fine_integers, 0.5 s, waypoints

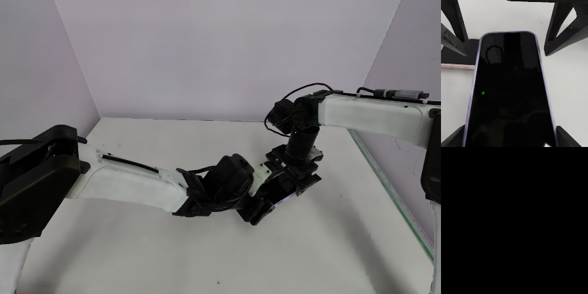R 341 -183 100, 2 2 -100, 84 54 3, 95. L 286 -105 91, 43 -68 -59, -85 -53 0, 76. Camera -91 4 594, 76 0 -66, 2 -100 1
34140,-18328,9988,15012,27480,440,9460,28586,-10453,9068,21643,-11949,10982,7552

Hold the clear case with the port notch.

33937,-18070,8771,14790,27717,-20,9460,28586,-10453,9069,21643,-11948,10982,3502
